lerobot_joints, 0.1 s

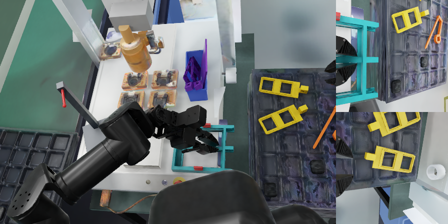R joints -45 -83 63 -79 -31 -6 49, 476 -489 52, 43 41 -80, 88 -39 27, 26. L joints -65 30 -79 -101 23 34 -57, 378 -79 38, -23 -60 -77, -93 37 -1, 11. Camera -1 -9 967, 50 3 -86, -25 -95 -18
{"right_j1.pos": -45.5, "right_j2.pos": -83.1, "right_j3.pos": 63.1, "right_j4.pos": -78.6, "right_j5.pos": -31.1, "right_j6.pos": -5.7, "right_j7.pos": 49.1, "right_grip.pos": 28, "left_j1.pos": -64.9, "left_j2.pos": 30.3, "left_j3.pos": -78.5, "left_j4.pos": -101.3, "left_j5.pos": 23.0, "left_j6.pos": 34.4, "left_j7.pos": -56.7, "left_grip.pos": 11}

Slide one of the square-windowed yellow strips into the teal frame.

{"right_j1.pos": -50.5, "right_j2.pos": -80.3, "right_j3.pos": 69.5, "right_j4.pos": -75.6, "right_j5.pos": -37.5, "right_j6.pos": -2.7, "right_j7.pos": 51.6, "right_grip.pos": 28, "left_j1.pos": -65.1, "left_j2.pos": 30.5, "left_j3.pos": -78.5, "left_j4.pos": -101.1, "left_j5.pos": 22.8, "left_j6.pos": 34.5, "left_j7.pos": -56.8, "left_grip.pos": 0}
